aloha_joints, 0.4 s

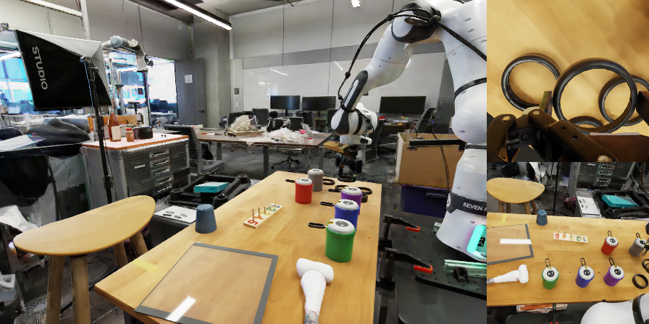R joints -32 20 -14 -133 11 151 79, 356 -374 78, 0 2 -100, 72 -69 -1, 79. Camera 251 832 426, 46 -86 -23, -88 -48 -1
[-0.552, 0.346, -0.241, -2.326, 0.201, 2.642, 1.371, 0.96]

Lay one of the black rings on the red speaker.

[-0.440, 0.260, -0.249, -2.360, 0.140, 2.615, 1.540, 0.48]
